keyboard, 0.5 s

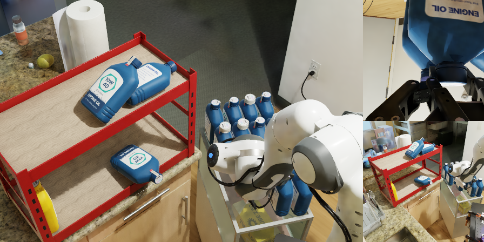R 353 1237 962, 77 57 27, -35 3 94, 37. Camera 1315, 0 72 70, 100 0 0

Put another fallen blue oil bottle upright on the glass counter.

> d1 x37
